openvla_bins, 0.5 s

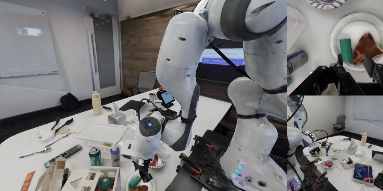R -21 373 555, -12 81 58, 55 54 -64, 42. Camera 654, 3 -94 -34

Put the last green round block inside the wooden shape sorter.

129 129 128 128 127 127 119
